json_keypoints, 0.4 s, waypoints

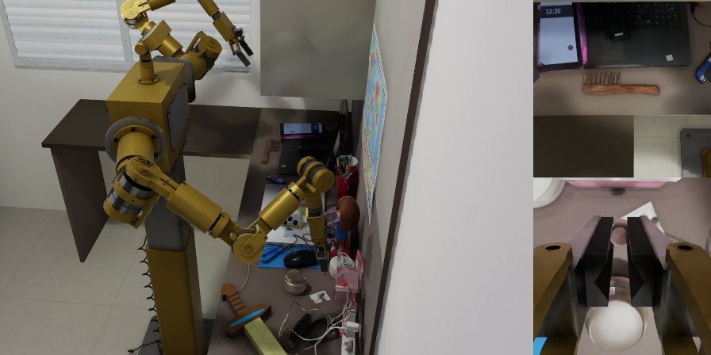R 541 -290 124, 18 1 -98, -1 -100 -1, 8. L 205 561 450, 58 2 -81, 1 -100 -2, 91. Camera 485 -1560 1322, -8 82 -56, 100 10 0
{"right": {"points": [519.8, -290.4, 241.7, 541.6, -275.5, 123.8, 541.2, -303.9, 123.5]}, "left": {"points": [135.7, 558.9, 547.4, 205.6, 505.9, 448.5, 205.0, 616.8, 450.8]}}

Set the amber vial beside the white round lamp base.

{"right": {"points": [501.7, -251.0, 171.7, 522.0, -239.8, 53.5, 522.0, -259.8, 53.3]}, "left": {"points": [135.7, 558.8, 547.4, 205.5, 505.8, 448.4, 204.9, 616.8, 450.8]}}
